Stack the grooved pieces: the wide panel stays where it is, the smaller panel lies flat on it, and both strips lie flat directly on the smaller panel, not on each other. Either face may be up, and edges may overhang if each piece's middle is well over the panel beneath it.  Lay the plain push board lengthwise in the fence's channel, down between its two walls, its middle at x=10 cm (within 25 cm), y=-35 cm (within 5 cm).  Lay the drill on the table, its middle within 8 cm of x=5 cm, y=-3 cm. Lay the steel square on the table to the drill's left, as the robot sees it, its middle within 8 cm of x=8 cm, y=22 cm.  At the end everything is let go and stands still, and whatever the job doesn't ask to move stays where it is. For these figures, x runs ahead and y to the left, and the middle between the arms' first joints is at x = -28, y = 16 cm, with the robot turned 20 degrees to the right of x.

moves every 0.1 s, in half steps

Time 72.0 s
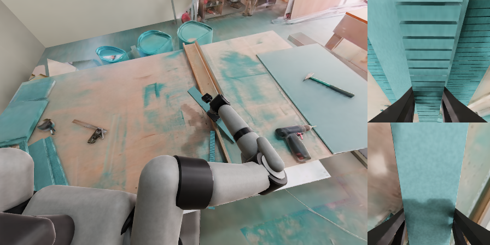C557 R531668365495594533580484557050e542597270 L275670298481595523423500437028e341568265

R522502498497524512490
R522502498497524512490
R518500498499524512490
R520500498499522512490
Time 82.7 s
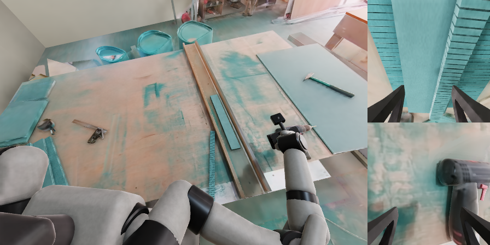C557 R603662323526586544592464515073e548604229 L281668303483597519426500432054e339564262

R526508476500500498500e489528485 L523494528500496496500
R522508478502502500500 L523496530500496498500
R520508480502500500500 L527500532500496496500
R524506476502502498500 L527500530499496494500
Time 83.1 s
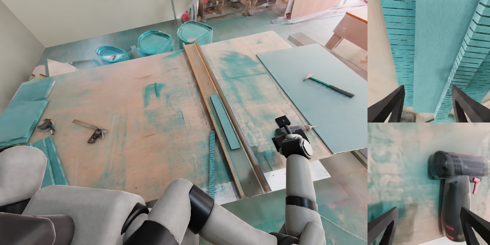C557 R608662320528584546591462515073e547608227 L284667308484597517429500429054e339563262

R526506474 L525498530500496496500
R526508474500500498500 L525498530498496496500
R527508471 L527500532500496496500
R525508472500502498500e487522491 L527500532500496496500
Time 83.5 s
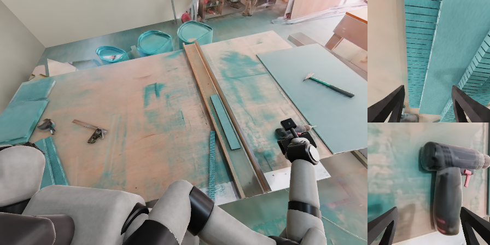C557 R613662317531583546590459514073e546609225 L288668312484598515432500426054e340564263

R524508474e487526491 L525500528
R518508480502502500500 L527498530500498496500
R518510482 L527498530500496496500
R522512476500500498500 L527498532499496494500
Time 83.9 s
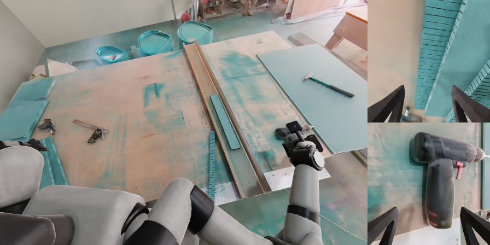C557 R617661314533582548589457513073e545612224 L292668316486598513435500424054e340564264

R522510474 L527498532499496494500
R520510474 L525498530500496496500
R522508476498502500500 L521496526500496498500
R518508480e492518499 L523496528500496496500
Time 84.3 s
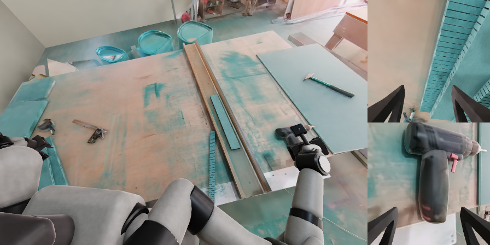C557 R621662311534581547588455513073e544612223 L295668321487598511438501421054e340565265

R516510480e490520499 L527498532500496496500
R514512483500502502500 L527498532500496496500
R510516483 L523498528500496496500
R508514483 L523496530
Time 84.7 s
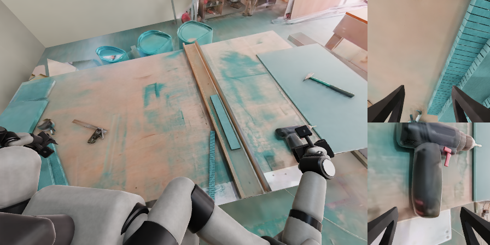C557 R624661308535581548588455512073e543614224 L300669326489599510441501419054e340567266

R509514485498500500500 L525498528500496496500
R509514485 L523496528
R510514483 L525496532500496496500
R510516483 L521496528500496498500
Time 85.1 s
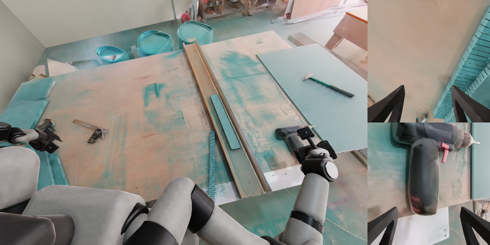C557 R626662307536580548588454512073e543614224 L304669330490599508444501417054e340568268

R509516485 L521496530500496498500
R505514487 L521496528500496498500
R505512489e494512503 L523496534502494496500
R507512487e494512503 L519496530500494498500
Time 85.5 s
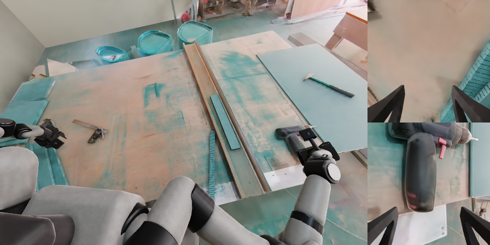C557 R628662306536580548588453512073e543615224 L308669334492600506447501415054e340570269

R505516487 L519496530500494498500
R503518488 L519496530
R501516490 L517494531502494498500
R501514490 L517494531500494498500
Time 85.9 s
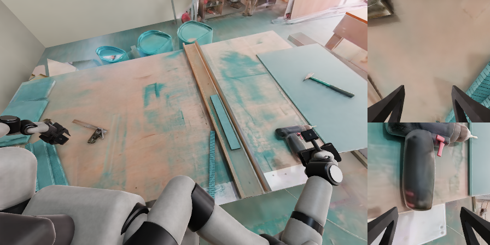C557 R629662305536580548588453512073e543615224 L312669338494600504450500414054e341571271

R501514490 L519494532500494498500
R503514490 L519496530502494498500
R501514490 L519498528502494498500
R501514490 L517496529500494498500
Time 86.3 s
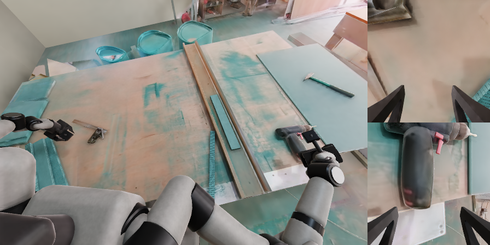C557 R630662304536580548588454512073e543615225 L316670343495600502453500412054e341573273

R501514492 L519494530500494498500
R501514490 L521496532502494498500
R499514492 L519496528502494498500
R501512492 L519496528500494498500
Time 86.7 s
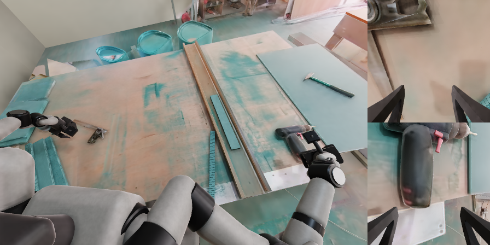C557 R631663303536580548588454512073e543615225 L320670347496600501457500410054e342575276

R501512492 L517496529
R499514492 L521496532502496498500e501518508
R499514492 L521498528500494496500e501520508
R499512492 L520504520500494496500
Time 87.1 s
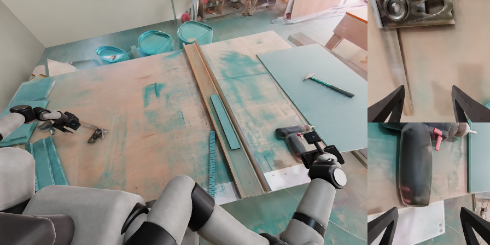C557 R631663303536580548588454511073e543615225 L323668354498600502460501408054e343578278

R499512492 L519516514
R499512494 L518512518498496498500
R499512492 L516508521
R497512494 L514504521
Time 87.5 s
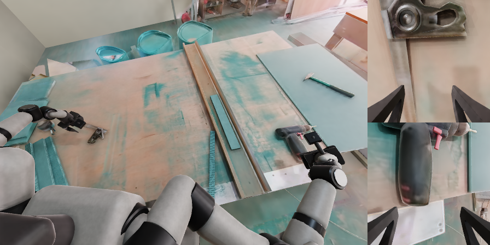C557 R632663303536580548588454511073e543615225 L328671357500600500461500408054e344581280

R497512494 L512504519500498500500
R497512494 L508504517
R497512494 L508504517
R498508496 L507502515
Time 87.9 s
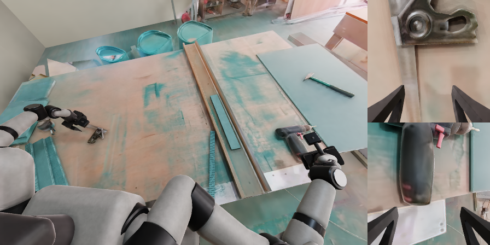C557 R632664302535581547588454512073e543615225 L330673359500600499462499407054e346583282

R500504498 L505500516502498500500
L503498516
L501498514
L503500514
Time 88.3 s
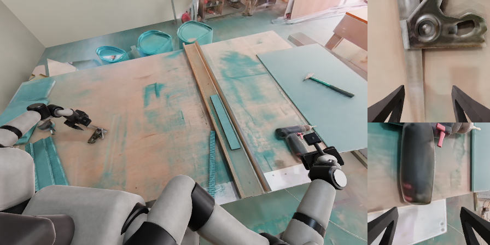C557 R632665302535581547588455512073e543615225 L332674361501600500463500407054e347585283

L501498510
L501498510
L499498510
L501500512
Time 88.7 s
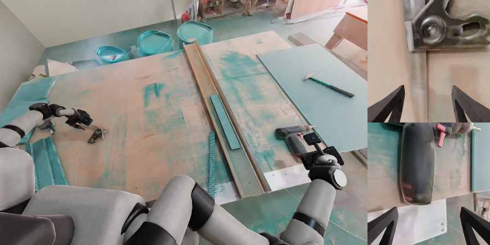C557 R632665302535581547588455512073e543615225 L333674362501600500463500407054e347586284

L501500510
L503500510
L501500510
L499498510
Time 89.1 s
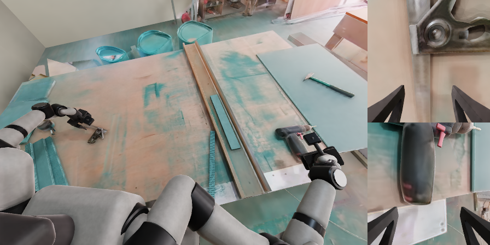C557 R632665302535581547588455512073e543615225 L334675363501600500463500407054e348587285

L499498510
L499498510
L501498510
L501498510
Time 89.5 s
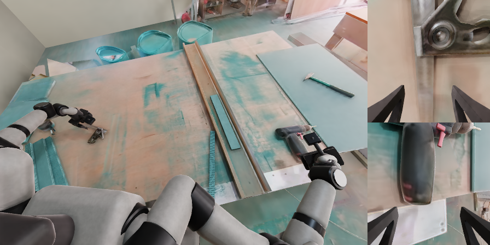C557 R632665302535581547588455512073e543615225 L335676364501600500462500407054e349588286

L497496508
L495496507
L494496505
L496494504
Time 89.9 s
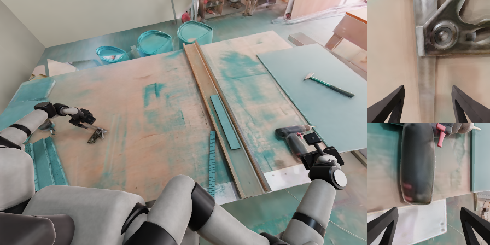C557 R632665302535581547588455512073e543615225 L335676365501600500463500407054e349588287

L496494502
L496494502
L498496504
L496498502
hold
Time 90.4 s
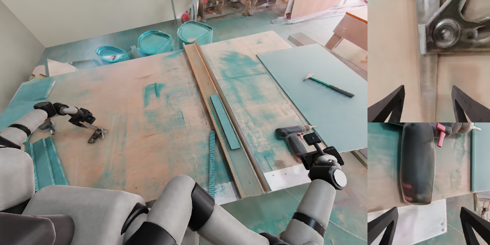C557 R632665302535581547588455512073e543615225 L335675365500600500463500407054e349588287

hold
hold
R500510504 L500510498
R499522508 L502520498
R501526512502502500500 L502526500
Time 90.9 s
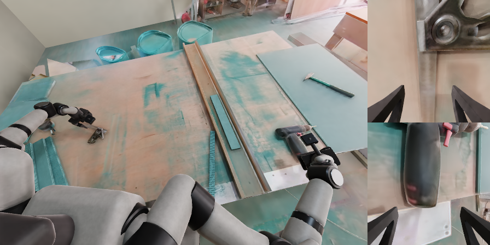C557 R631668303534582546589456513073e543615226 L334676366499600500463500407054e349589287

R505512510 L506524497500502498500
R507510509 L508524495
R507516509 L506520499
R503522508 L506522497
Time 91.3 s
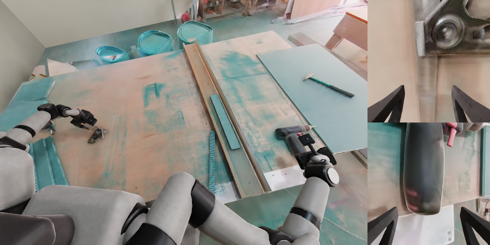C557 R632672304534582546589455513073e544615229 L334680366499600500463500407054e351591288

R505512508 L508520497
R507510507 L506520497
R505512508 L506518499
R505512508 L506518497
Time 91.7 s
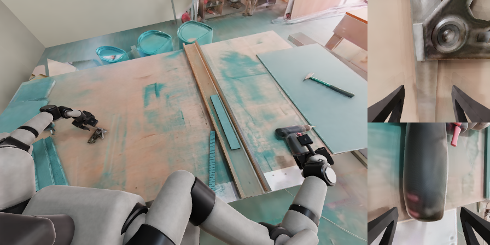C557 R632675305534582546589455513073e544615231 L334682365499600500463500407054e351593289

R505510506 L506516497500504498500
R504504504 L506510497
R504504504 L506510499
R504508504 L506512499
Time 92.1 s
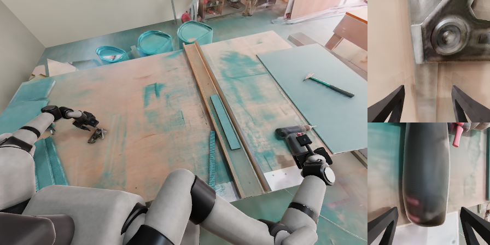C557 R633677306534582547589455513073e545615233 L334684366498600500462500407054e352594289

R504508504 L508514497
R504508504 L508514497
R504502504 L504510498
R504504502 L506510497
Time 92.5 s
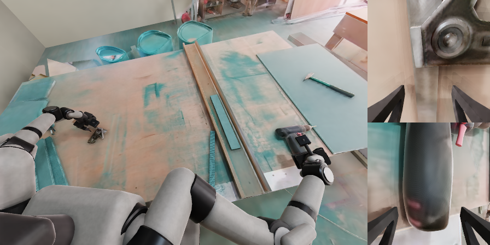C557 R633679306534581547589456513073e545615234 L334685365498600500462500407054e353595290

R504506504 L506512497
R504510502 L506514497
R504504502 L506512497
R504504502 L506510497
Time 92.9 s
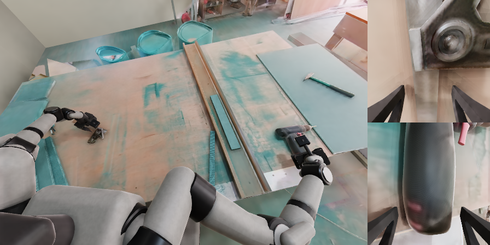C557 R633680307534581547589456513073e545615236 L334686365498600500462499407054e353596290

R504506504 L504510498
R502506502 L504510498
R504504502 L506510497
R504504504 L508510497
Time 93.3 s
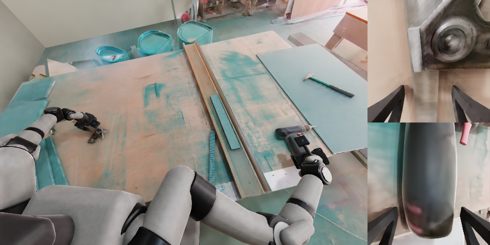C557 R634681307534581547589456513073e545615237 L334687365498600500462499407054e354596290

R504504504 L506508499500500498460
R502504502 L506506497500500498460
R504500502502504498471 L506506497500502498472
R502500500502502498471 L504504498500502498486
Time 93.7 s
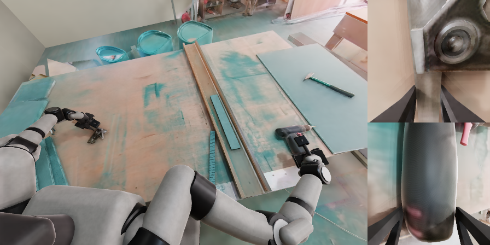C557 R634682307534581547589455512059e545615238 L334687366499600500462500407026e354596290

R502500500500502498483 L506504497500502498486
R502500500500502498487 L504504498500500498486
R502500500500502498487 L502504498
R502500500500502498487 L502504498
L502504498
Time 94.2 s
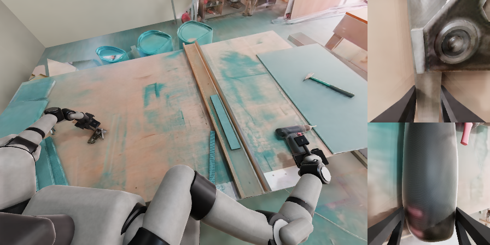C557 R634682307535581547589455512057e545615238 L334687365499600500462500407026e354597290

L502504498
L502504498
hold
hold
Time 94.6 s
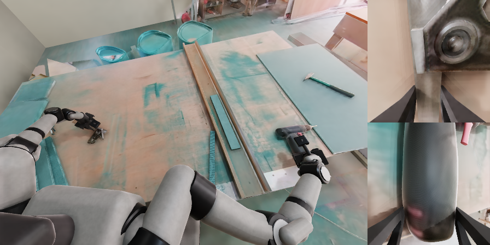C557 R634682307535581547588455511057e545615238 L334687365499600500462500407026e354596290

L502504498
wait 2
R496498496500504500490 L500490500
R489496495500508500490 L502478500
R485496493502508502490 L500468500
R488496497502506500490 L493462507
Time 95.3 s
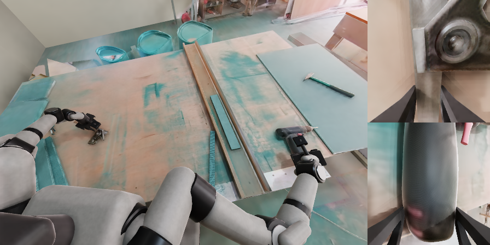C557 R632682306538581544589454507057e544617235 L337687363502600499461500408026e352595289

R486496497502510500490 L490458505
R482496496502512502490 L499452506502500504490
R479496494502512502490 L505448510
R480496496502514502490 L501450508
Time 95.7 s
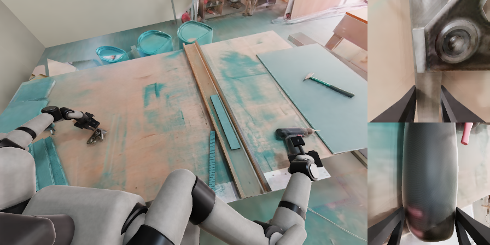C557 R629682305542581540589454499057e542619231 L339682362501600499460499408026e349591286

R480496496502514502490 L499450506502500504490
R486496499502508502490 L497460506
R486496499502508500490 L503470506
R482496498502510500490 L512478501502502504490
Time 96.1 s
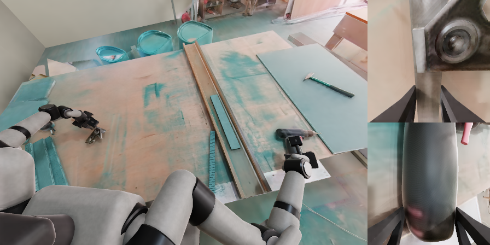C557 R626682304546581537588454491057e540621230 L340679361500600498459499409026e347587284

R478496496502512502490 L522480498
R478496496502512502490 L520478500504502502490
R480496496502512502490 L516476503504502502490
R480498496502512502490 L514476503504502502490
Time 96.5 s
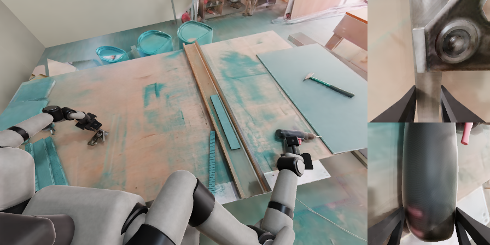C557 R621682302549581532587454483057e538624228 L346679358500600497456498410026e346585282

R480498496502512502490 L518476502
R479498494502512502490 L520478502504502502490
R479500494502512502490 L518478500504504502490
R479500494502510502490 L518480500
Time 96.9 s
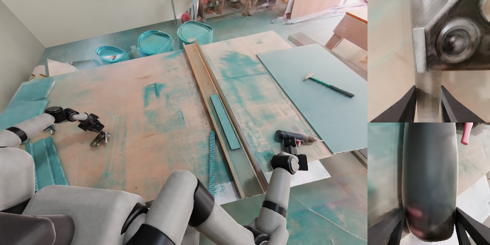C557 R617682301552581528585454476057e536627228 L351679355501600498453498412026e345582280

R482502496502508502490 L516480501504502502490
R484502496502508502490 L520480502
R484504496502508502490 L520478502504502502490
R486504495502508502490 L520478502
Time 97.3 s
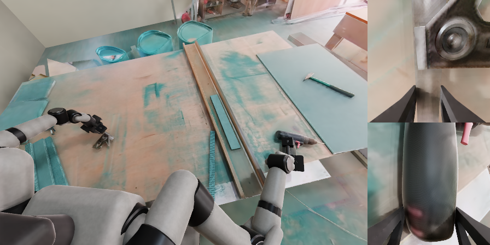C557 R615682300554580526583453471057e534629227 L356679353501600498451498413026e344581279

R486506495500506504490 L520480502504502502490
R490504497500504504517 L518480500
R494504499500502504517 L520482500504504502490
R496504500502500504513 L520480500504504502490
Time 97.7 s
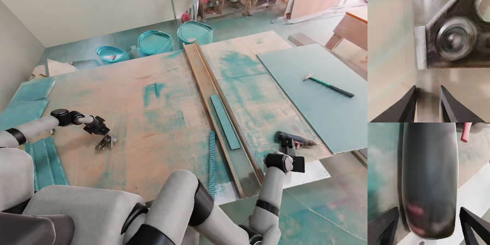C557 R614682299554581524583453468072e533630228 L362678350501600498448499414026e344579278

L520482500
R496502502 L518480502504502504490
R496502502 L518482502504504504490
R496500502 L516482503504504504490
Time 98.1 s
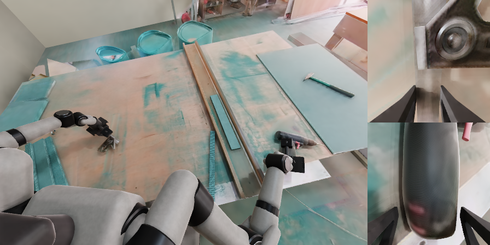C557 R613682299554581524583454468072e533630228 L367678348501600498446499416026e344578277

R498500504 L518482500
L518482500504502502490
L518482502504504502490
R498494500 L516484501504504504490
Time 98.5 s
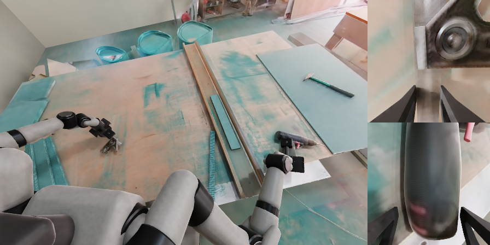C557 R613682299553581524583455468072e533630227 L372678345501600498444499417026e344578277

R498490498 L518482500504504504490
R498486498 L522482502
R496490496 L520484500504502504490
R496488496 L518484500504504504490
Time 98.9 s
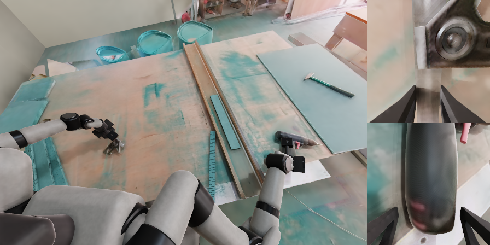C557 R612680299553581525583455468072e532630226 L378678343501600498441499419026e344577276

R494480497 L518484500
R493474495 L516486501502502504490
R492470497 L518484500502504504490
R491470495 L518484498
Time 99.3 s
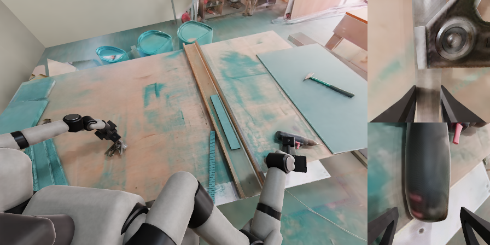C557 R611676298553581525583455468072e532629225 L382678341501600499440499420026e344577276

R492472497 L520484500504504502490
R496480496 L512486503
R498486498 L514486503
R498486500500500504500 L518486500502502504490
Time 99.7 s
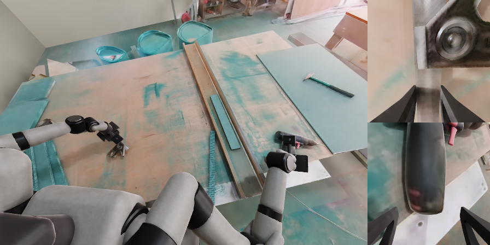C557 R609672298552581525584456468072e533629223 L386678339501600499438500422026e344577276

R500484502 L524484500502506502490
R500482502502498504500 L524486498502504502490
R498484504 L522486498504504504490
R502482504505500508500 L524486498504504504490
